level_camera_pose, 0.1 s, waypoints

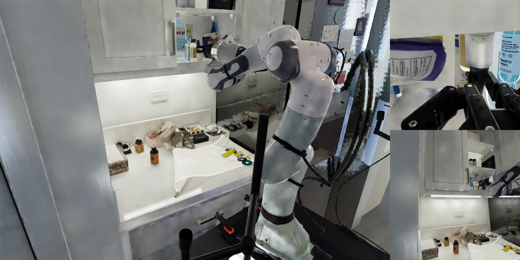R 26 77 1301, -50 -4 87, -86 -7 -50, 22. Camera 678, 0 39 92, 100 0 0
R507519575450496587414493450022

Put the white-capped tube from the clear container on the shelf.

R507521577451496587413493451000
